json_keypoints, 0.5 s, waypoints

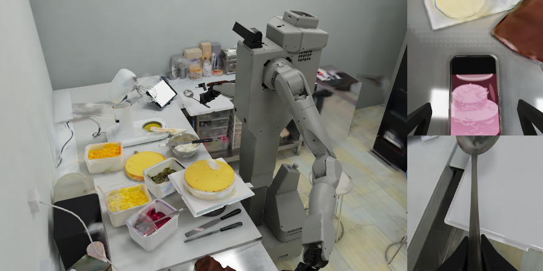R 148 -576 100, 25 -63 -73, -95 -31 -6, 13. L 363 877 64, 57 3 -82, 7 -100 1, 88. Camera 900 1491 1321, -29 -77 -56, -94 35 0
{"right": {"points": [118.2, -500.4, 188.5, 164.1, -570.8, 101.4, 132.8, -581.0, 99.3]}, "left": {"points": [293.9, 872.9, 161.9, 366.6, 823.1, 64.1, 359.3, 931.0, 63.5]}}

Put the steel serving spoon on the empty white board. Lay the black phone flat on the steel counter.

{"right": {"points": [93.6, -563.8, 176.3, 123.0, -641.2, 88.8, 103.4, -644.8, 87.7]}, "left": {"points": [294.9, 872.7, 162.5, 366.9, 822.4, 64.2, 358.9, 931.7, 63.5]}}
